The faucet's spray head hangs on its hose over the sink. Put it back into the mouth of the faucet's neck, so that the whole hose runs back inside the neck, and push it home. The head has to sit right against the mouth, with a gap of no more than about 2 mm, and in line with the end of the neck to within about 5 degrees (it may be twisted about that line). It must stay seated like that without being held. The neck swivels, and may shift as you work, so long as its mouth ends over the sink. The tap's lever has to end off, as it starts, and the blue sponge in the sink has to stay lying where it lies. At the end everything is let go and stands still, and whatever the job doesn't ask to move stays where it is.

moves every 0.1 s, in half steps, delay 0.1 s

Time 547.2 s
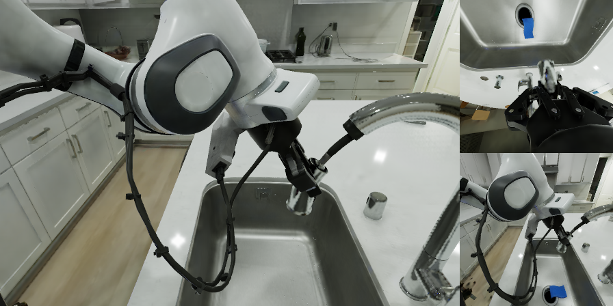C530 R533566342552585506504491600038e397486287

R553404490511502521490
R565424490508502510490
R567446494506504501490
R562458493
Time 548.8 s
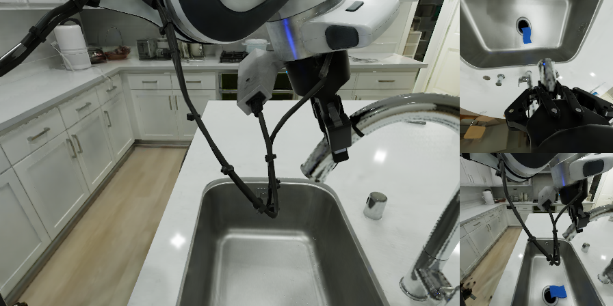C530 R539549340539592510505487599038e403490287

R527474498502502492490
R525474497502502492490
R524474498501502491490
R523474497501502491490
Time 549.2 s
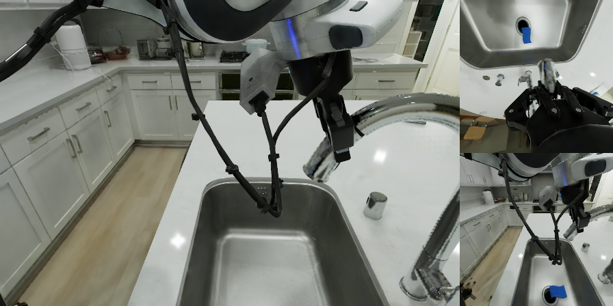C530 R540549340538592510506487599038e404491287

R521474496501502491490
R518476497501502491490
R514476497501502491490
R511478497500502493490
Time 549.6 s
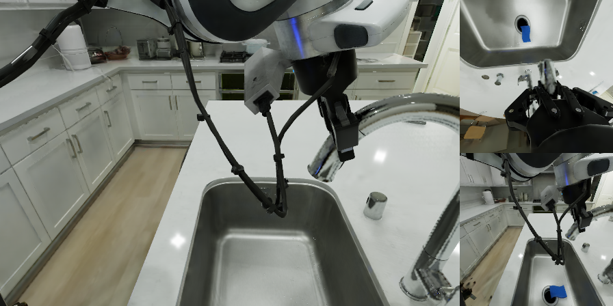C530 R542549340539591510506486599038e405491287

R511478497500502493490
R511478497500502493490
R511478497500502493490
R511478497500502493490
R511478497500502493490
R511478497500502493490
R511478497500502493490
R511478497500502493490
R511478497500502493490
R508488498500502493540
R503500499500502493540
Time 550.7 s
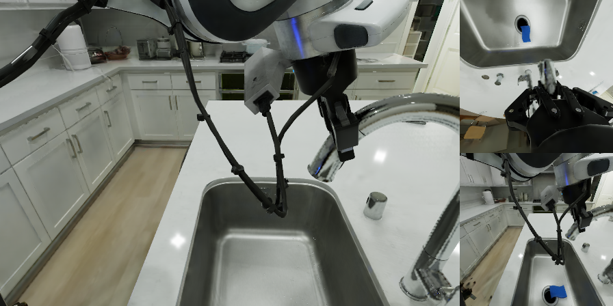C530 R542549340539591510506486599038e405491287

R503498499500502493540
R480528498498502503540
R449534495496502511533
R427526493494502513524
